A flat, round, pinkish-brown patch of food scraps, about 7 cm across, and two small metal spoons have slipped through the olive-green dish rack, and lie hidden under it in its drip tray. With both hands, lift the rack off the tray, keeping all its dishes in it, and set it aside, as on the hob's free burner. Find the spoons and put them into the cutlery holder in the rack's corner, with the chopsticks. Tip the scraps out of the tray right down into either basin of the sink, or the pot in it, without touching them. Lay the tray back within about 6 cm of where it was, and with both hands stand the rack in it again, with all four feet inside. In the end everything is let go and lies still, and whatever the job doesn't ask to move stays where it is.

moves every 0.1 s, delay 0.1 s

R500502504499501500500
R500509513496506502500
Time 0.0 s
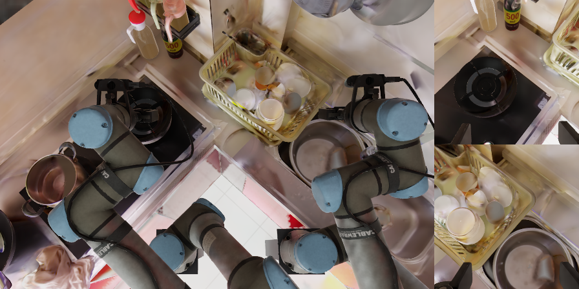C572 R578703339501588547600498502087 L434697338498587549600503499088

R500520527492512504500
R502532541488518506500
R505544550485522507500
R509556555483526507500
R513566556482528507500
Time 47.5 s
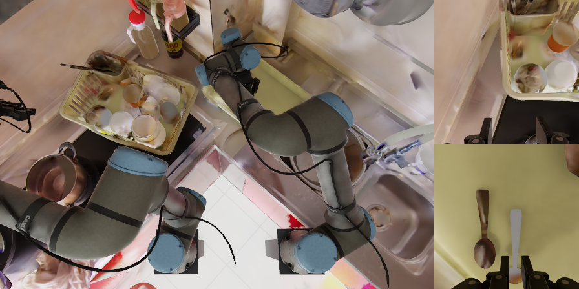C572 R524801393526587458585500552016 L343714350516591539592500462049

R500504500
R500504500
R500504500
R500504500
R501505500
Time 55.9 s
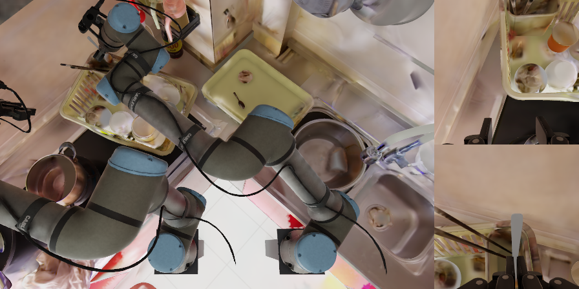C572 R390725410445579527544500590006 L343714350516591539592500462049

hold
R497517501
R496555501
R498591499
R501587496
R502547497
R501513499
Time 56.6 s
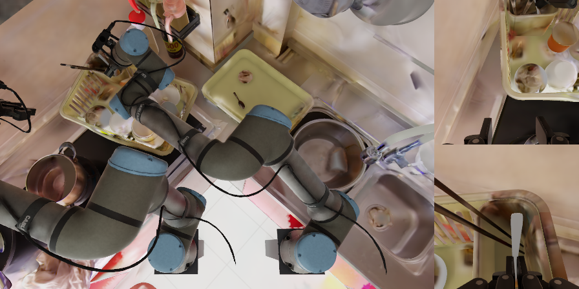C572 R390753409445579527544500590006 L343714350516591539592500462049

hold
hold
hold
R500500500500500500514
R500500500500500500511
R500500500500500500511
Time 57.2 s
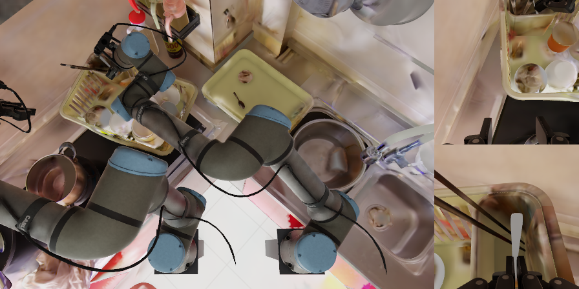C572 R390753409445579527544500590017 L343714350516591539592500462049

hold
hold
hold
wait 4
R500483500
R500467500
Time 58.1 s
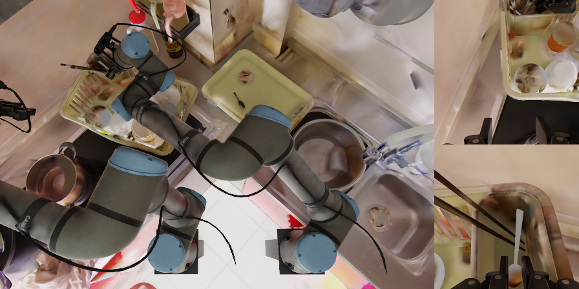C572 R390752409445579527544500590017 L343714350516591539592500462049

R509453497500500500511
R519451494501500500511
R535454490500500499510
R544456489
R549459487
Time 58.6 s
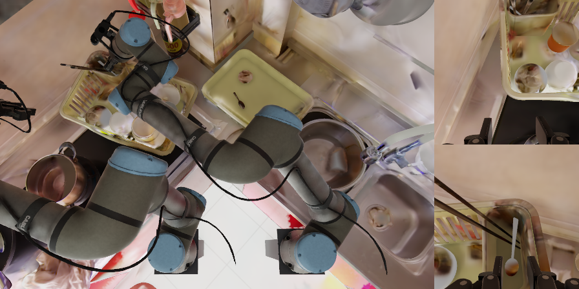C572 R400732406446580527544500590028 L343714350516591539592500462049

R548458486
R548459486
R549459486500501500500
R532473492
R515487496
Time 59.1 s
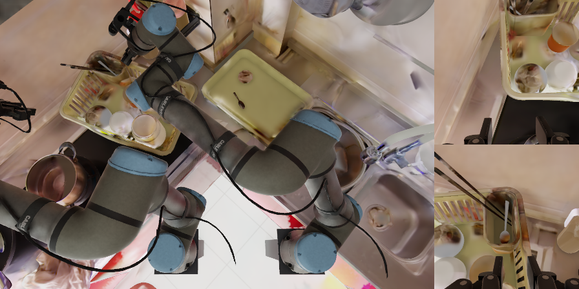C572 R420715400446580528545500589028 L343714350516591539592500462049

hold
hold
R534512503496504495500
R609537501486513484500
R602533501487512486500
R634541487483516482500
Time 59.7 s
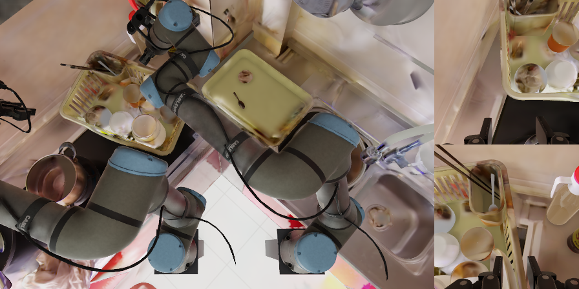C572 R448725400461589522555504583028 L343714350516591539592500462049

R608533481486513486500
R594528483489511487500
R525505495497503497500
hold
hold
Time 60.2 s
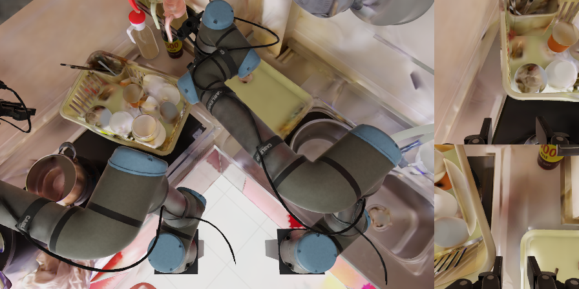C572 R474733395474596515565506576028 L343714350516591539592500462049

hold
R510519505496503496500
R533564514487512488500
R565616520475522477500
R552590514480517482500
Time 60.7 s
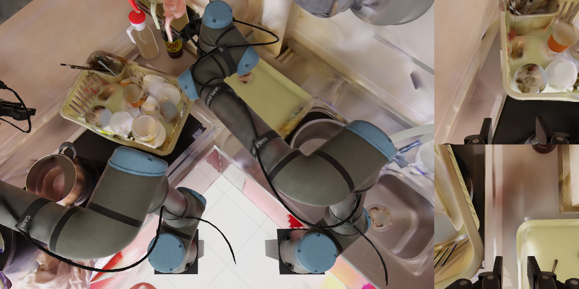C572 R485752399488599503574507566028 L343714350516591539592500462049

R563595506478518479500
R566591497479517479500
R570595495478518478500
R534544495489509490500
R509511499497503497500
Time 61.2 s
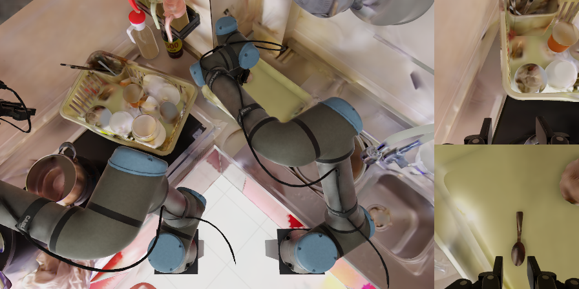C572 R511789399514595472589500545028 L343714350516591539592500462049

hold
hold
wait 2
R499512501
R499536502
R500546502
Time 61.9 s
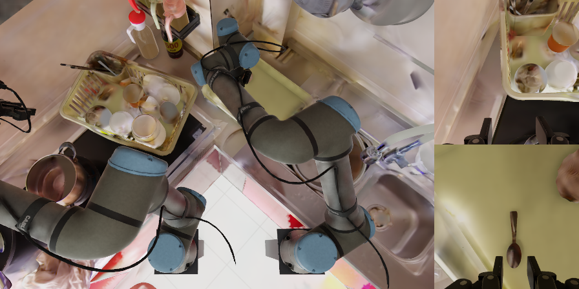C572 R511793399514595472590500544028 L343714350516591539592500462049

R501531501
R501509500
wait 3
R501501500
R500502500
R500503500
R500504500
